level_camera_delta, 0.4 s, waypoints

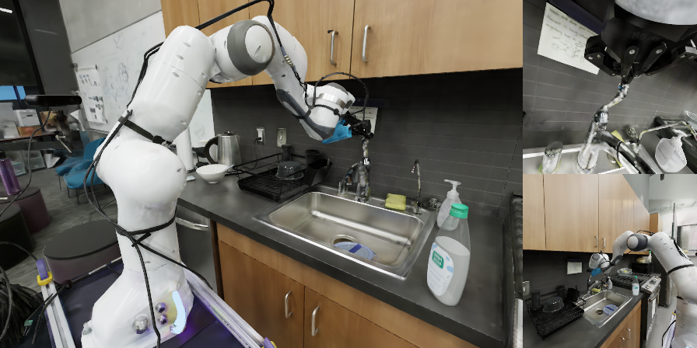R 425 182 1008, 83 50 22, 42 -32 -85, 9. Camera 597, -1 31 95, 100 4 0

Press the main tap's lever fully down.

R476518476502499500499
